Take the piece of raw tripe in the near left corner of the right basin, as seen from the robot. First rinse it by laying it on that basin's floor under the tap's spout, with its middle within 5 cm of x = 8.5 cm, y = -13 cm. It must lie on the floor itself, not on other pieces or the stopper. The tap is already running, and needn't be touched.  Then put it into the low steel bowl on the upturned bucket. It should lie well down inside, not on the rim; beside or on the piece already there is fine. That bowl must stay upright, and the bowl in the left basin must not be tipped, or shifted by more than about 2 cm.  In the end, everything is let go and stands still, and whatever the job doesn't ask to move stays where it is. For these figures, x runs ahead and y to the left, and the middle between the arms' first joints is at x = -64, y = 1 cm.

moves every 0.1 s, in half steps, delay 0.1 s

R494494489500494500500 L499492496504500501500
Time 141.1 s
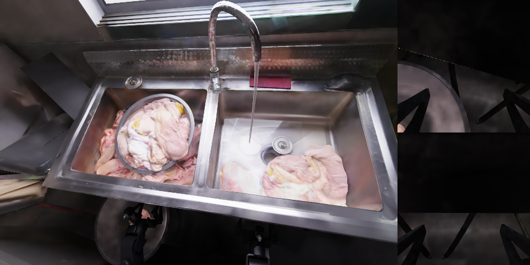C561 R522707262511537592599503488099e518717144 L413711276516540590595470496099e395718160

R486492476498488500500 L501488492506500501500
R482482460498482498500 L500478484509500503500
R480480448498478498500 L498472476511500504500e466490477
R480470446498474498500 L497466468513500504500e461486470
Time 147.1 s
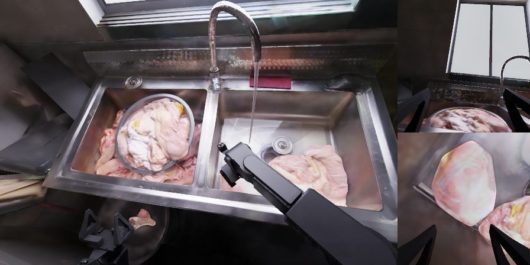C561 R509682293502599490582504557070e555610239 L407635260501434575599489489099e388718169

R510534498496494488500
R505508509503494493500
R505510509501496496500
R503514504499496496500e481488509
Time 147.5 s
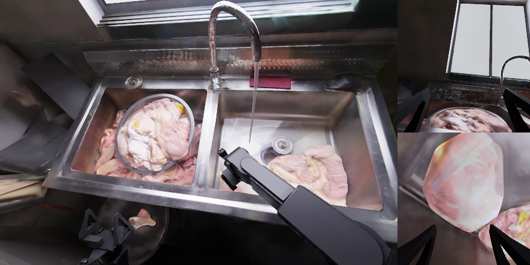C561 R510689291507599486580502560070e551609241 L407635260501434575599489489099e388718169

R501516504e479490511
R503512504499496494500
R503506508501496496500
R501506508
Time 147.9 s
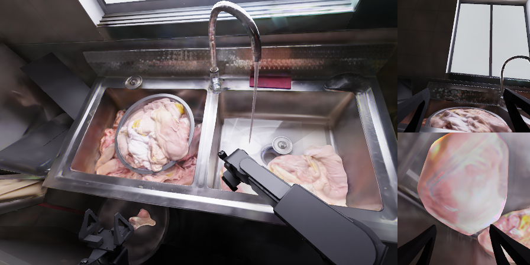C561 R511693291509598485579502562070e550609242 L407635260501434575599489489099e388718169

R499504506
R499502506
R499502504
R499502504
R499502504
R499502504
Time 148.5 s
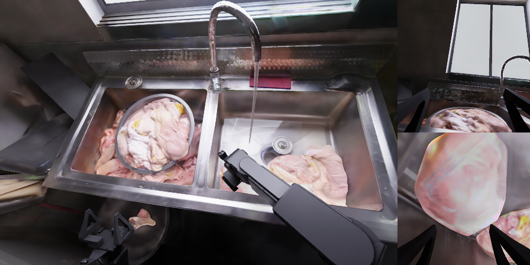C561 R511693291510598486578501562070e549609242 L407635260501434575599489489099e388718169

hold
hold
hold
hold
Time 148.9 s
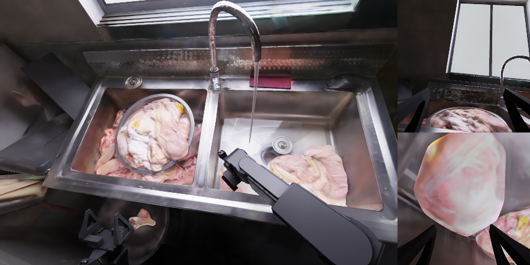C561 R511693292510598486578501562070e549609243 L407635260501434575599489489099e388718169

R499518504502494500500
R497534509502488502500
R496542503500490502500
R500544498498494500500
R499534496
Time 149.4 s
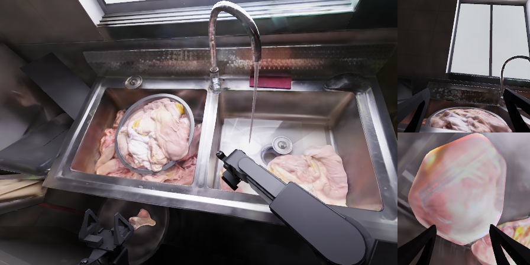C561 R510697294511599490574499567070e548611244 L407635260501434575599489489099e388718169

R498526498
R499524496498498502500e505526503
R499526496e506528501
R497520494
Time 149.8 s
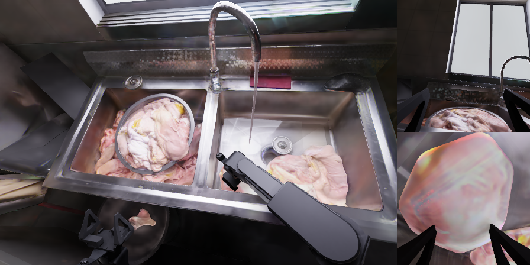C561 R510701294511599490572499569070e547614245 L407635260501434575599489489099e388718169

R502516498
R502514500
R502514498
R501512494498500500460
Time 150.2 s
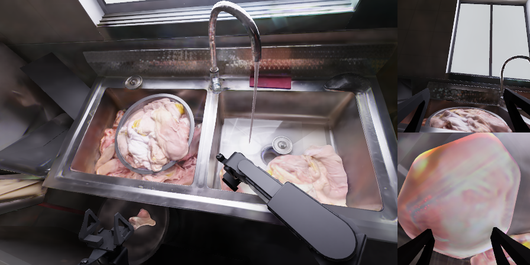C561 R510703294511599490572499569070e547616245 L407635260501434575599489489099e388718169

R499508496498500500460
R499506496498500502460
R499506496498502502464
R501506496498502502478
